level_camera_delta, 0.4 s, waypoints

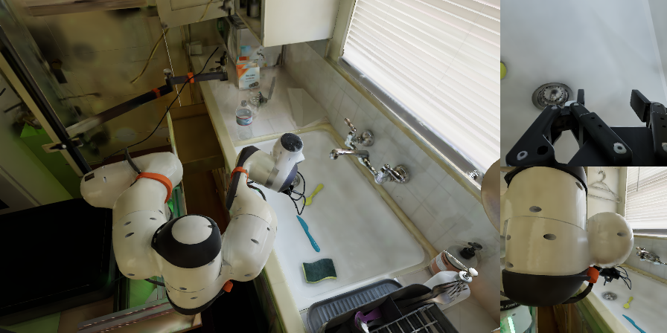R 83 834 701, -12 92 37, -94 -23 27, 57. Camera 1008, 0 74 67, 100 0 0

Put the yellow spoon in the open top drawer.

R679575543493541468488
